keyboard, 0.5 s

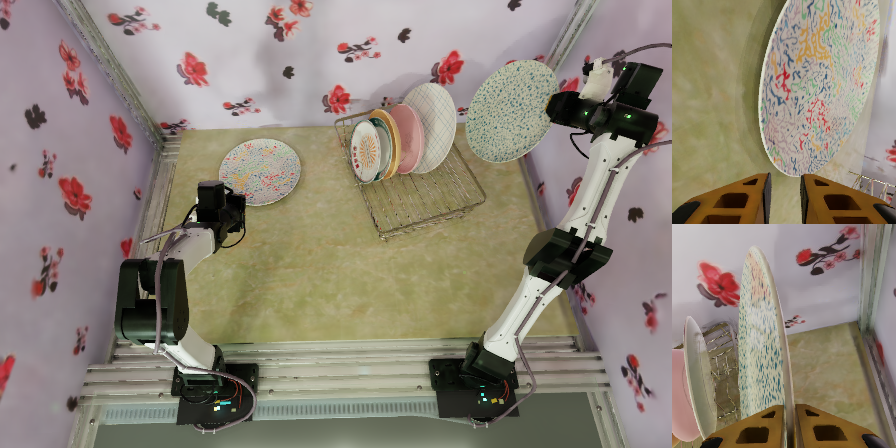R 477 640 638, -16 55 82, 96 29 -1, 4. L -273 900 540, 11 69 72, 11 -73 68, 15. Camera 982, -1 88 47, 100 2 0

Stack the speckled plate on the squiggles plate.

R> d21 r27 s56 j3 x4 L> d14 r53 s20 i3 e3 l1
